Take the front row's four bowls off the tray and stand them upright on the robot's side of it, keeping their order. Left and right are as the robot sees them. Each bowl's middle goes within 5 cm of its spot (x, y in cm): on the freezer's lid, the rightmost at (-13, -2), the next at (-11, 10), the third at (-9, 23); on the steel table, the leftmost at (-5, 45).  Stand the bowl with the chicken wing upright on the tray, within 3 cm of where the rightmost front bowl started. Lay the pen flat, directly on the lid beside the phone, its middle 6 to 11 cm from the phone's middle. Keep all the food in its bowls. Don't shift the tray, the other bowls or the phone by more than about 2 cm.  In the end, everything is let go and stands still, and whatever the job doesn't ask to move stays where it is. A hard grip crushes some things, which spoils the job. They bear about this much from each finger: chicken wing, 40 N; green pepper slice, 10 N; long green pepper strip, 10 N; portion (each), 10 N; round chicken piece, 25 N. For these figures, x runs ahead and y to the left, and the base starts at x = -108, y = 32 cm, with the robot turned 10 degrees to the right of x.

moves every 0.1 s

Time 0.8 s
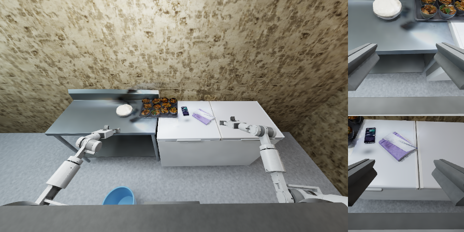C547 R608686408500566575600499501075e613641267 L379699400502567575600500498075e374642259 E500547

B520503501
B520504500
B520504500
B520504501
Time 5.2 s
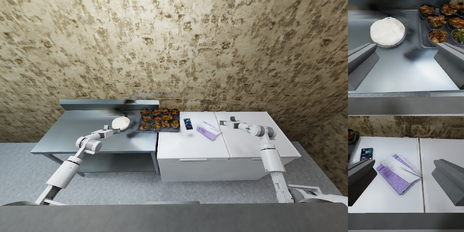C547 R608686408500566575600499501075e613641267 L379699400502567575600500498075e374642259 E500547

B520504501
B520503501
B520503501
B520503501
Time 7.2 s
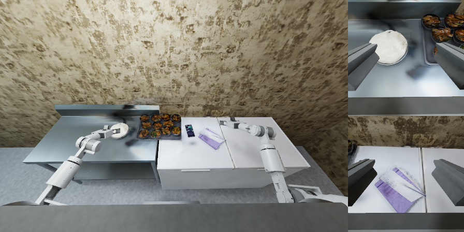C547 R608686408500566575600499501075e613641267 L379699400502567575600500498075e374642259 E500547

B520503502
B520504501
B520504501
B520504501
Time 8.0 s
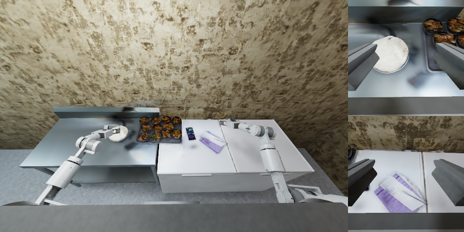C547 R608686408500566575600499501075e613641267 L379699400502567575600500498075e374642259 E500547

B520503501
B520504501
B520504502
B520504502
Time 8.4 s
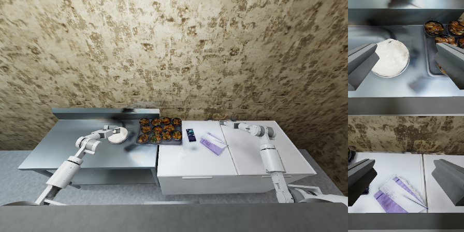C547 R608686408500566575600499501075e613641267 L379699400502567575600500498075e374642259 E500547

B520504501
B520503501
B520503501
B520503501
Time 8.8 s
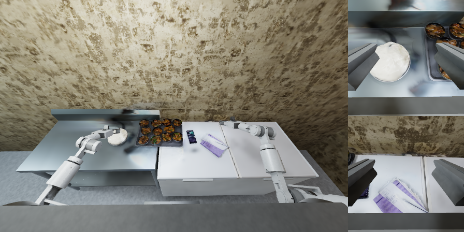C547 R608686408500566575600499501075e613641267 L379699400502567575600500498075e374642259 E500547

B520503501
B520504501
B520504501
B520504501
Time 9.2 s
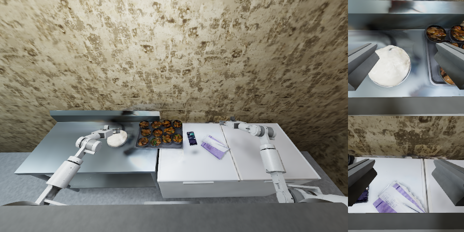C547 R608686408500566575600499501075e613641267 L379699400502567575600500498075e374642259 E500547

B520504501
B520503501
B520503501
B520503501
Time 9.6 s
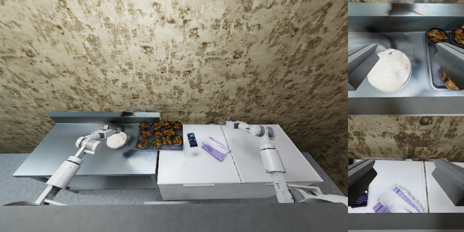C547 R608686408500566575600499501075e613641267 L379699400502567575600500498075e374642259 E500547

B520503501
B520504502
B520504501
B520504501
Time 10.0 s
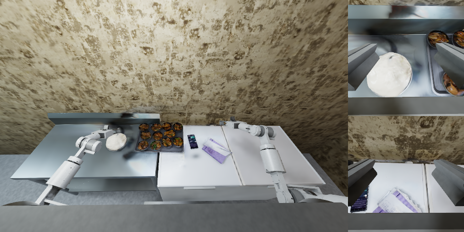C547 R608686408500566575600499501075e613641267 L379699400502567575600500498075e374642259 E500547

B515503501
B510502501
B505502501
hold
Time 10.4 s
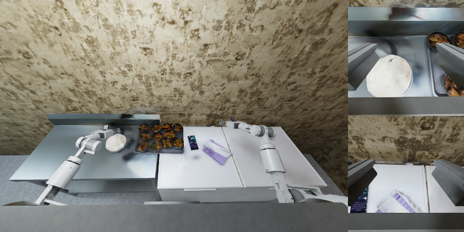C547 R608686408500566575600499501075e613641267 L379699400502567575600500498075e374642259 E500547

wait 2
R494498500 L507498498499501501500
R489497500499499500500 L513495496499502502500
R476493499496497501493 L529488492496507505493
R465489498493496502493 L542483487494510507493
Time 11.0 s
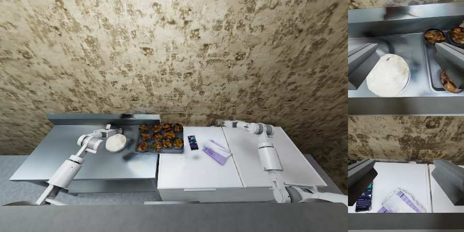C547 R604685407498569573600500503074e611640269 L384697398502569572600504493073e375642260 E500547

R453485498490495502485 L551478485492514510486
R448484498489493502490 L555478483490518513492e497495531
R445483498487492503484 L556476484488520514485e499492543
R445482498485491504490 L555475483487522516490
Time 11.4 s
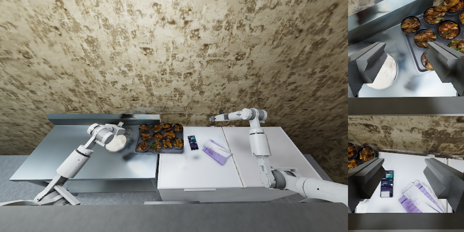C547 R579678406487581557599507513052e600635287 L411687389506582557590520461052e378640274 E500547

R446483497484491504482 L555475483487522516483
R446481498485491504490 L557475484488522516490
R445480499486490504483 L558474485488522516484
R445480499486491503491 L558473485487522515491e541469557
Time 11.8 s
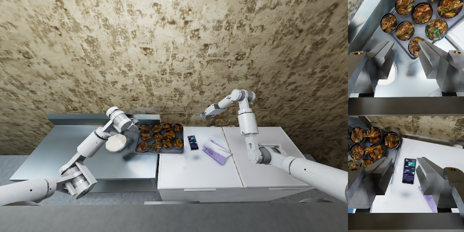C547 R556671405475591534596517524030e590622307 L435677382501592539565529430031e392631297 E500547

R446481498487492503485 L557473485489520514486e543465551
R447481498488492503492 L556473485490519513492
R454486498490494502490 L549478487492515510490
R460490499493496502500 L543481490495511507500
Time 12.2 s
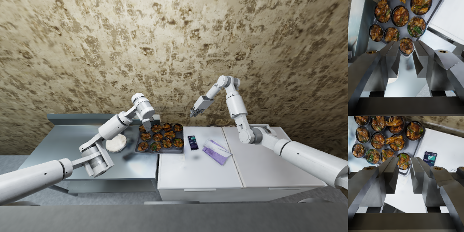C547 R535665404469594516592525531016e581608320 L457667376493596526541527413016e410618312 E500547

R470503499496498501500 L529497494497507505500e518479516
R479514498 L520510499498504503500e506486512
R489513498 L507513503
R496510499 L501512503
